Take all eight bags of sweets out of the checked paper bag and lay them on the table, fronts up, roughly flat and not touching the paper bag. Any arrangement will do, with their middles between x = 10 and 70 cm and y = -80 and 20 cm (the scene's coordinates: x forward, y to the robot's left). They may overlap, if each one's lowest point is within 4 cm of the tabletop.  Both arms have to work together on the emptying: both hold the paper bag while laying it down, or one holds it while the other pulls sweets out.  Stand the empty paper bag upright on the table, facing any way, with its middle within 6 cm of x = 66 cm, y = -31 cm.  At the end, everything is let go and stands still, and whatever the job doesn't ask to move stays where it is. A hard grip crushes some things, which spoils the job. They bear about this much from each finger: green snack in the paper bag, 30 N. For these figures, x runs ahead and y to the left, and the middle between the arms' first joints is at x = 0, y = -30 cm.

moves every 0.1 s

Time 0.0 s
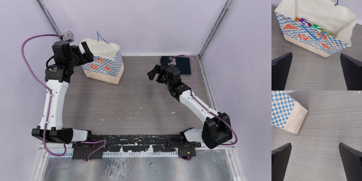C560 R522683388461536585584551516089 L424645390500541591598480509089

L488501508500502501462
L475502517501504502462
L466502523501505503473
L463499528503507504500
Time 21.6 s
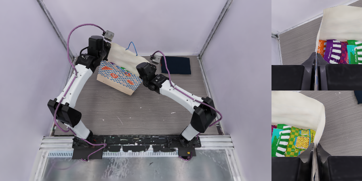C560 R508680390502546589591535479006 L449657411508545589590535475003

R528517486507514516500 L542483500506510515499
R526518485507514516500 L541485497507509516499
R525520485508514516500 L542486496507509516499
R524523484508513515500 L542487494508509517499
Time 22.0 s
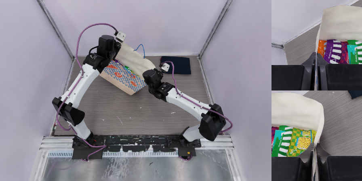C560 R516682385506540591582549473005 L462652409511541590583547468003

R523525483508513515500 L543488493509510517499
R521528482508513515500 L544489490509510517499
R519530482508513515500 L544491488510510518499
R517533482508513515500 L545493486511510518499
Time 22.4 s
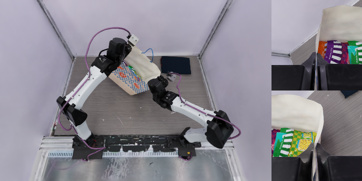C560 R523686379512533594572562469006 L475648405516536592573558465003

R515536481508512516500 L545495484511510519499
R512539481509512516500 L546498482512510519499
R512540481509512516500 L546502479513510519499
R511541482510511516500 L545506477513510518499
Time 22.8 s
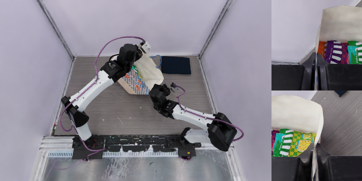C560 R527693373518525595559574469006 L489646400520529594560572465003

R510542482510511516500 L544508475514510517499
R507544483511510516500 L542512472514510517499
R505546485511510515500 L540515469514510517499
R503536489508506512500 L527514477510507513499
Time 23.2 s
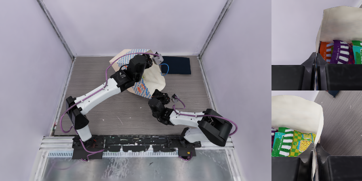C560 R530702369526517595545585473006 L502647393527519595546584470003

R502533491508505511500 L523515477509507512499
R502531492507504510500 L519516477508506511499
R501533491507504509500 L520518475509506511499
R501526492505502507500 L514515480507504509499
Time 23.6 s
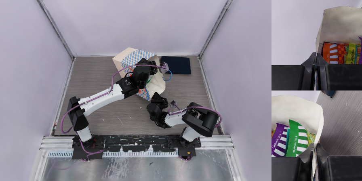C560 R530709368531511594535591478006 L509650388531513594537590475003

R502523493504501506500 L509515482506504508499
R501521494504501505500 L507514483505503507499
R501522494504501504500 L507515483505503507499
R501521494503500504500 L507515483504503507499
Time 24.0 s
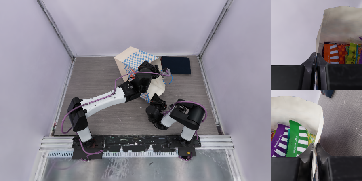C560 R530713367535507593529594482006 L512652386534510594532592479003

R502518494502499503500 L505514485504503506499
R502517494501499502500 L504513485504502505499
R502517494501499501500 L504513485504502505499
R502517494501499501500 L504513485504502505499
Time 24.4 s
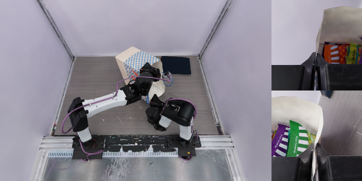C560 R530716367536505593525595485006 L514654383536508593528594481003

R502515495 L502512488503502504499
R503512496 L500510490502501503499
R503510496499497498500 L498509492501501503499
R503509496498497498500 L498508492
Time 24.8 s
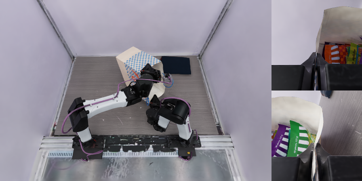C560 R530717367537504593524596486006 L515654382536507593527595483003

R503509496498497498500 L498508492
R503509496498497498500 L498508493
R503509496498497498500 L498508493
R502508496498497498500 L499508495499501503499
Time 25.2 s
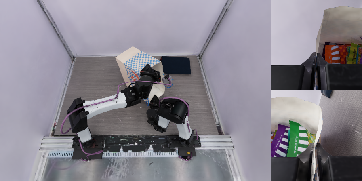C560 R530717366537504593523596487006 L514654381536505593528595484003

R502508497498498497500 L500508497499501503499
R503508497498498497500 L501508498498501503499
R503508497498498497500 L501508499498501504499
R503508497497498497500 L501508499498501504499
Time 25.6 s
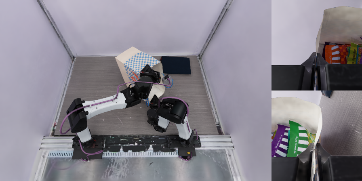C560 R530717366536504593523596487007 L514654381536504593528595485003

R503508497497498497500 L501508499498501503499
R503508497497498497500 L501507499498501503499
R503507497498498498500 L501507500498501503499
R503507497498498498500 L501507500498500503499
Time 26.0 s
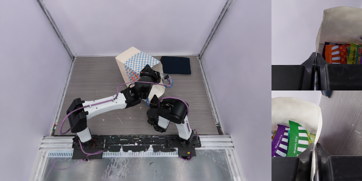C560 R530717366536504593523596487007 L514654381536504593528595485003

R502507497498498498529 L500507500498500503499
R503508497497498497529 L500507500498500503499
R501507497497497497522 L501507500499500503499
R495505498498496499500 L501507501
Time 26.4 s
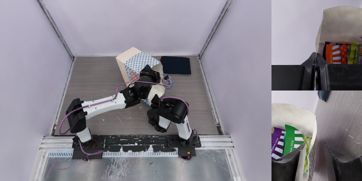C560 R533719366539505592526595484035 L514654380538506593527595483003

R492501499499495500500 L501507502
R491500500500496501500 L501507502
R493499501500496501500 L501507501
R494498501500497501500 L501506501
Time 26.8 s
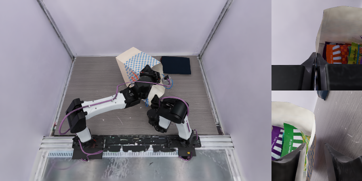C560 R532719366537505593526595484035 L514654380538506592527595483003

R495498500 L501506502
R504495490496498494500 L500506502
R513491480492498486500 L500506502
R525487473488498481500 L500506502
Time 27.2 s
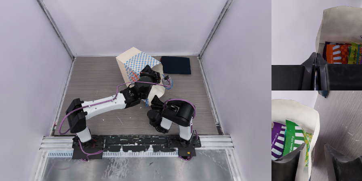C560 R532716363533507594530594483035 L515654380538506592526595483003

R534490470484498478500 L500505502
R533504477485500478500 L500505502
R543515482483499480500 L500505502
R550514487482496487500 L500505502
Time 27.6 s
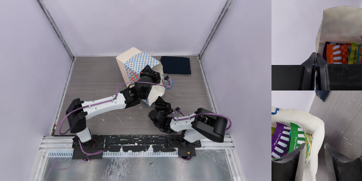C560 R539711358531513594538589475035 L515654380538505592526595484003

R555512491482494493500 L501505502
R541512495485495494500 L501504501
R532512495485491494500 L501504501
R530516495482487493500 L500503501
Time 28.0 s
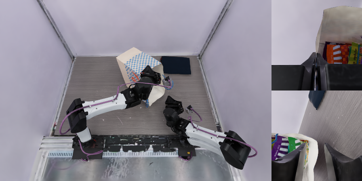C560 R554709358529521593535588469035 L515655380538505592526595484003

R541515495481486495500 L499503502
R529511494484487496500 L499503502
R517512489481480492500 L500506494501504501499
R507510485479472490500 L500508487502507503499
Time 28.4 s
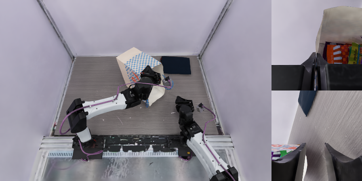C560 R569710357526532591537584460035 L515655379538504592526595485003

R512491486486474493500 L500510483503510504499
R514477486491472493500 L497512479503513505499
R504476486490465493500 L495512480504514505499
R498478488492465494500 L494511483504512504499
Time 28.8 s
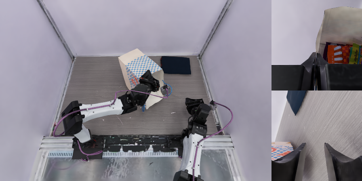C560 R582706352520543588545576453035 L515657372548501588522597487003

R501473489494465493500 L494513485504513505499
R500469490497462492500 L494514486505514505499
R504468491499467492500 L494513488505513505499
R501475495503475493500 L491513488506515504499
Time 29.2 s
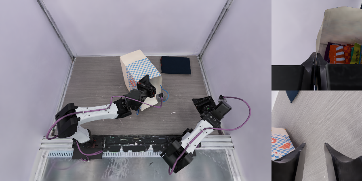C560 R588701349501552586557570457035 L514661367557499582516598490003

R490485498504481494500 L489513488506516503499
R486490499505487496500 L485515490508519503499
R492489501504492497500 L483516492508520503499
R496489502504495498500 L481517497509521503499
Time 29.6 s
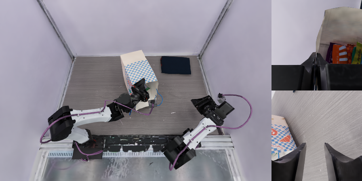C560 R585700348492551586563569464035 L508665364568495573512599496003

R498490503504496498500 L481517499509522503499
R499490503504497498500 L482511507506522502499
R501492503503499499500 L483505513503522501499
R502495502 L491500519501518500499
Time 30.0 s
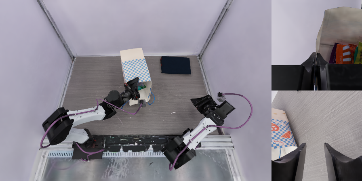C560 R584698348490549587565570469035 L500669369577492563510599500003

R502497501 L498499521500515500499
R502499501 L505498520500513500499
R501499501 L510497520499511500499
L511496519499510500499
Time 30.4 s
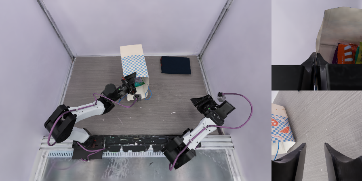C560 R584698348490548587565570469035 L497669378580491560510599501003

R502500501 L510496510499509500499
R502500501 L509497508499508500499
L509496506499508499499
L509496508499507499499
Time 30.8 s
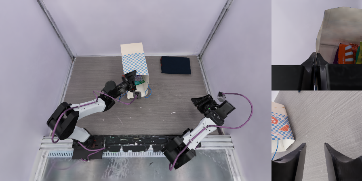C560 R584697349490548587565569470035 L497669381580491559510599501003

L509496508499507500499
L509496508499507500499
L508496508499507500499
L508496508499507500499
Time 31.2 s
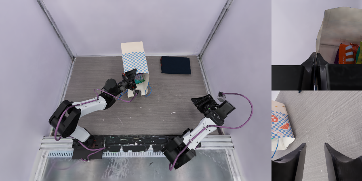C560 R584697349490547588565570469035 L498669384581491559510599501003

L507496505499507500499
L507496502499506500499
L507496500499506500499
L507496500499506499499
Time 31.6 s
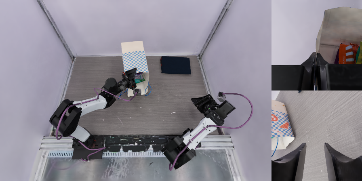C560 R584697349490548587565570469035 L498669385581491558510599500003

L507496500499506499499
L507496500499506499499
L507496499499506500499
L507496497499505500499
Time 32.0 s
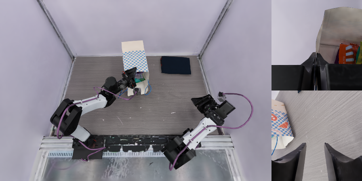C560 R584697349491548587565570469035 L498669387581492558510599500003

L507497495499505500499
L507498494499505500499
L507498493500505500499
L507499493500504500499
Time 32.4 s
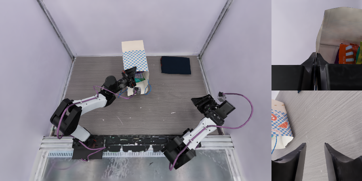C560 R584697349491548587565569469035 L498669387581492557510599499003

L506499493500504500499
L505499494500503500499
L504499495500503500499
L504499495
L504499495
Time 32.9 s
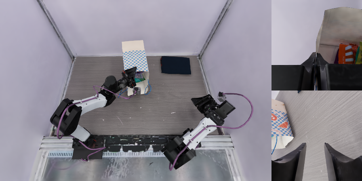C560 R584697349491548587565569469035 L498669387582492557510599499003

L503498495
L503498496
L502498497
L502498497
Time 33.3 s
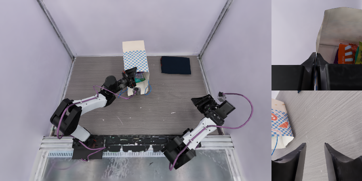C560 R584697349491548587565569469035 L498669387583493556510599498003

L502497497
L501497498
L501497498
L501497498
L501499489505500499499
L501501481509500499499
L500503474513500500499
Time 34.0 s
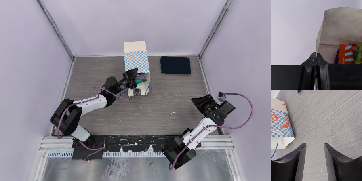C560 R584697349491548587565569469035 L500669384584491553510599500003

L497505470517498500499
L492507474517496500498
L488509481517493500498
L485511489514491501497
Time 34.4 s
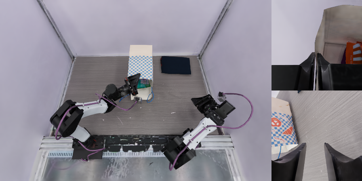C560 R584697349491548587565569469035 L504668373588483545513598511006

L483513494512489502496
L483514497511488502496
L483516497510488502495
L483516497510487502495
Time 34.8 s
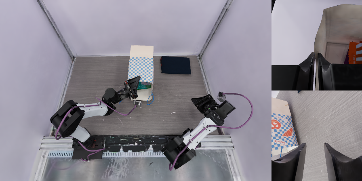C560 R584697349491548587565569469035 L503668368588478542515597519007

L483516498509487502495
L484517499508486503495
L484518500507486503494
L483518500507486503494
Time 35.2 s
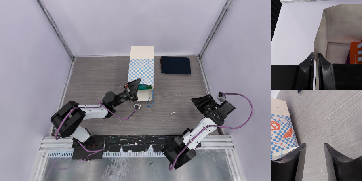C560 R584697349491548587565569469035 L504668364588475541515596525007

L483518500507486502494
L483519500507486502494
L483519501507486502494
L483520501506486503494
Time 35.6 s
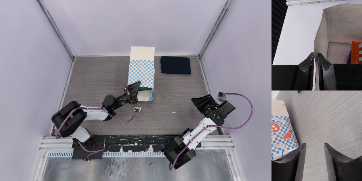C560 R584697349491548587565569469035 L504668360588472539516594531008

L483520501506486503493
L483521501505486503493
L483521502505486504493
L483522502505486505493
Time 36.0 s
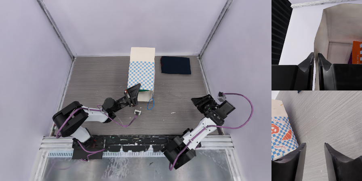C560 R584697349491548587565570469035 L504668356588470538516592536008

L484522502504486506493
L484523502504486506493
L483523503504486507493
L482524504504485507493
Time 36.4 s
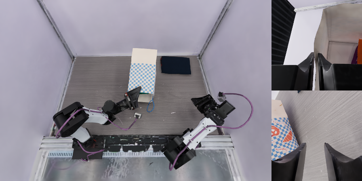C560 R584698349491548587565570469035 L505669351589469535515590540008

L481524505504485507493
L481525504504484508493
L480525503505484509494
L480526503505483510494
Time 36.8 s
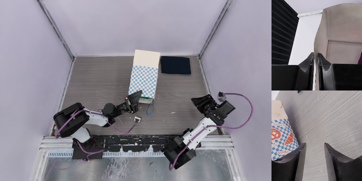C560 R584698349491548587565570469035 L506671345590470531514589544007

L478526504505483510494
L477525508506482510494
L477524511506481509495
L478524513506480510495
